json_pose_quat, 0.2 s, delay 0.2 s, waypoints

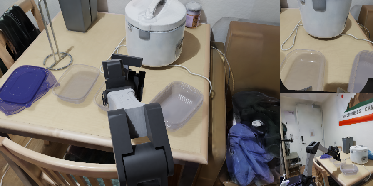R 491 156 118, 87 -9 -48, -9 -100 3, 51. Camera -116 8 753, 68 14 -72, 20 -98 0
{"arm": {"position": [0.491, 0.156, 0.118], "rotation": [0.035, 0.861, -0.032, 0.506], "gripper": 0.051}}

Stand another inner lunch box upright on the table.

{"arm": {"position": [0.422, 0.135, 0.180], "rotation": [0.002, 0.883, 0.002, 0.470], "gripper": 0.074}}
